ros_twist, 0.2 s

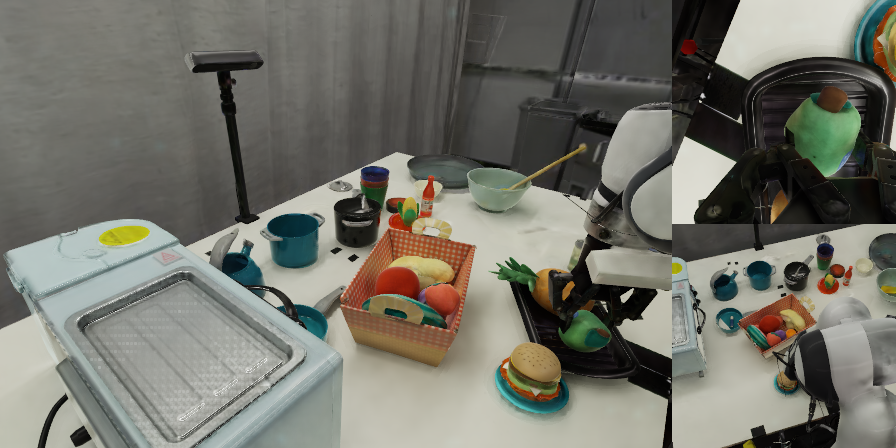R 364 -79 58, -2 1 -100, 88 48 -1, 53. Camera 362 545 502, 56 -68 -47, -77 -64 1

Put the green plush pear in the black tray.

twist: {linear: {x: 0.001, y: -0.002, z: -0.029}, angular: {x: 0.00, y: 0.00, z: 0.00}}
gripper: {position: 0.013}
